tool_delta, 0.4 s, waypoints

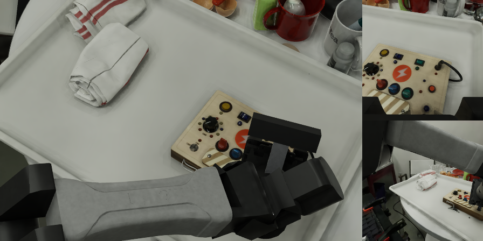R 131 761 340, 20 64 74, 96 2 -28, 37. Camera 817, 0 86 52, 100 0 0

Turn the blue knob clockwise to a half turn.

R496506500502501498499
